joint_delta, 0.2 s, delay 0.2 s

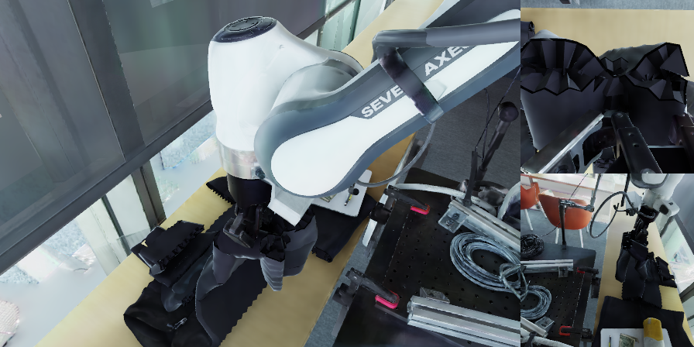R joints 51 17 -25 -122 13 134 15, 496 259 257, -6 2 -100, -5 100 3, 31. Camera 298 551 747, 40 -60 -69, -83 -55 0

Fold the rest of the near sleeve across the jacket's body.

R476552498573498473486469
